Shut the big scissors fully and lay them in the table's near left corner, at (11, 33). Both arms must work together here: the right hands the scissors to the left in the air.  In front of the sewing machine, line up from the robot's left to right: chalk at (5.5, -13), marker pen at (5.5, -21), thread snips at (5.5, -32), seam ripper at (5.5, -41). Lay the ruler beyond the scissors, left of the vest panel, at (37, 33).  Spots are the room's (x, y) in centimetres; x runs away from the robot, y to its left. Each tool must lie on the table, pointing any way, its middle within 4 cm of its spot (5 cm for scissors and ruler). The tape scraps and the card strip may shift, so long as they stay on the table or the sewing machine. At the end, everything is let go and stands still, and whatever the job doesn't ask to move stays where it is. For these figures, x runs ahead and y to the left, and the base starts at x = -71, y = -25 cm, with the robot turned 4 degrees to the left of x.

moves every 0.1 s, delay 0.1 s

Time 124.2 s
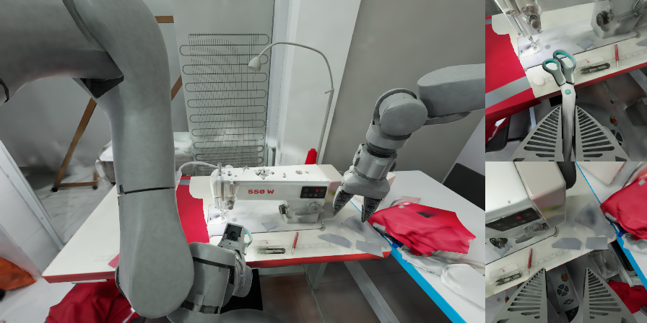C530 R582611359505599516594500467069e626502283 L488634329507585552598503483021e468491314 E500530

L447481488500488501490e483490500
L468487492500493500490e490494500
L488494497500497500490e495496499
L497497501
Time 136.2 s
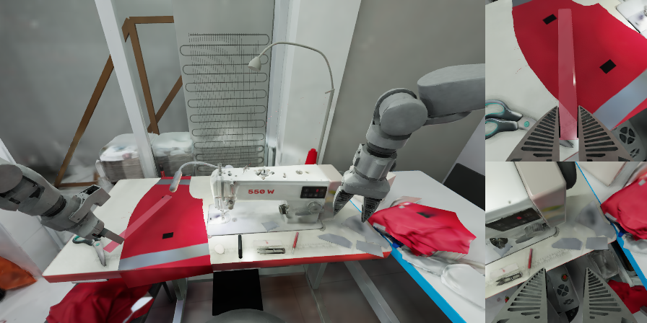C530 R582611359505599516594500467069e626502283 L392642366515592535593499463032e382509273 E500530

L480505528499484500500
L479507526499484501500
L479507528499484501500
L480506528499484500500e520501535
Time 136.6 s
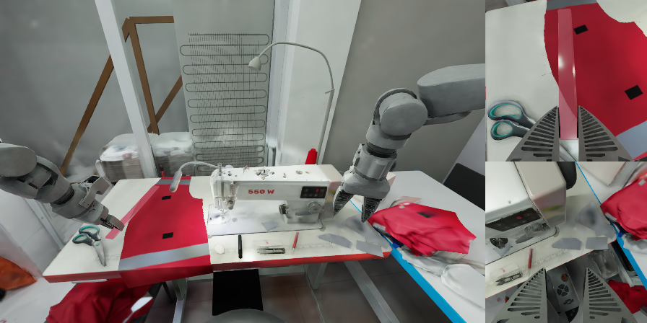C530 R582611359505599516594500467069e626502283 L384643378507592538599499486032e387507285 E500530

L479506529499483501500
L479503531500484502500
L481504530500484501500
L480505529499483501500
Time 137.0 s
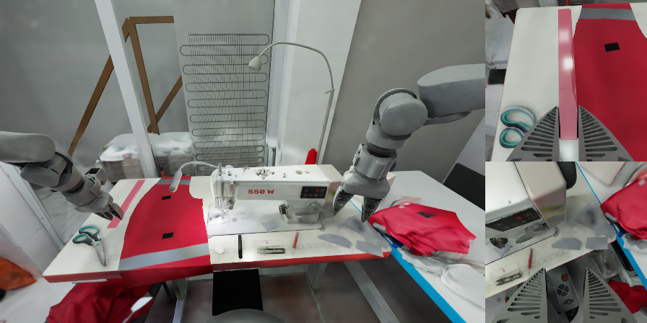C530 R582611359505599516594500467069e626502283 L376643391497592539599498511032e396509298 E500530

L481507528498484501500
L482509527499484501500
L486521519499488501500
L491532511499492500500
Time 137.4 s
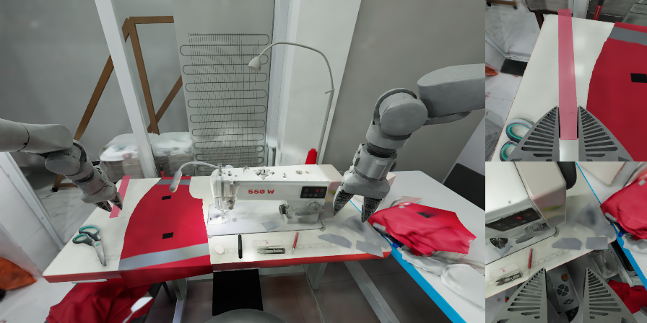C530 R582611359505599516594500467069e626502283 L368647403488592537594499533032e407519310 E500530

L497529503499496500500
L500522498
L502512500
L502506502
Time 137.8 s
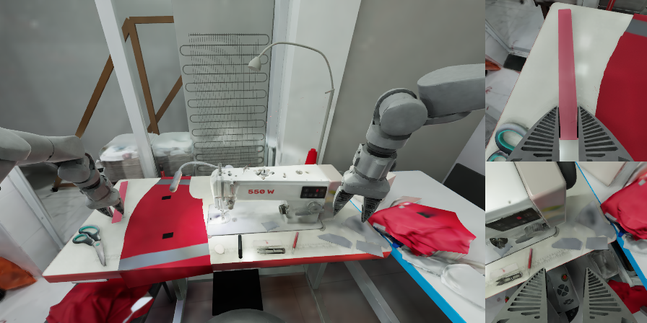C530 R582611359505599516594500467069e626502283 L367654403487593535594500535032e413527314 E500530

L501502502500500499516
L501501502500500499516
L500502500500499500511
hold
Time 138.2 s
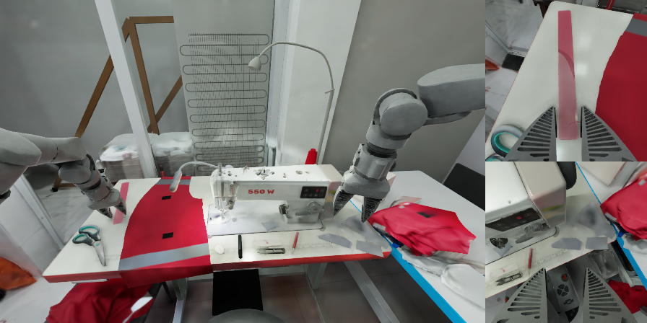C530 R582611359505599516594500467069e626502283 L367655403487593535594500535046e414529315 E500530

hold
L501499502
L501499502
L502476496
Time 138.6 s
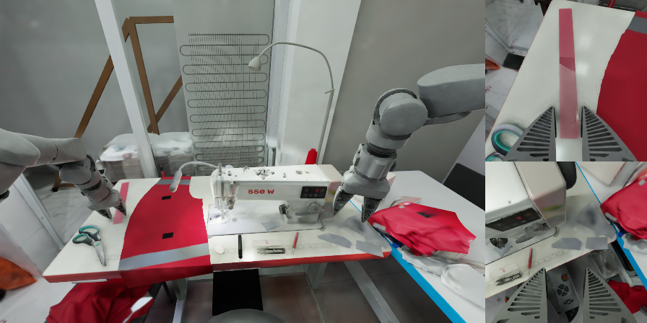C530 R582611359505599516594500467069e626502283 L367655403488593535594499535047e411525313 E500530

L503453489
L503438489
L502436490
L501461494
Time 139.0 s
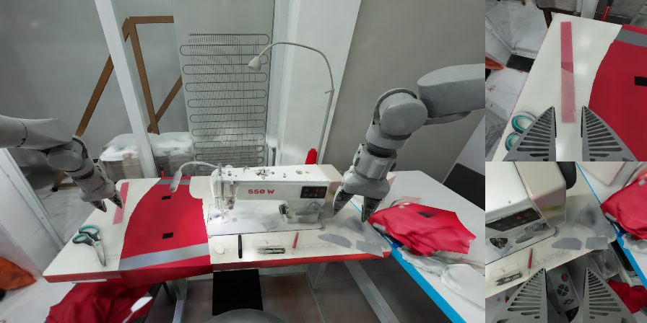C530 R582611359505599516594500467069e626502283 L369635398487593535593499535047e402511306 E500530

L500485499
L499500497
L499502497
L499502497
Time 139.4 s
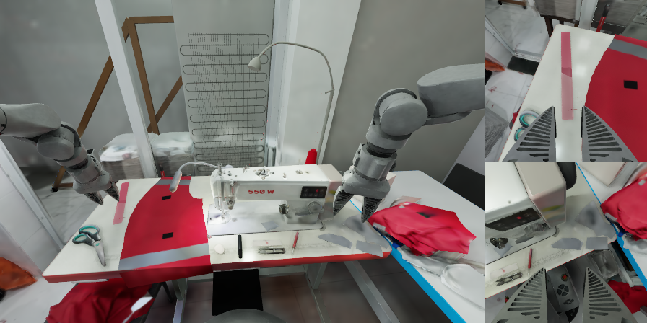C530 R582611359505599516594500467069e626502283 L369631398488593536593499536047e400506302 E500530

L499502497
L499501497
hold
hold
hold
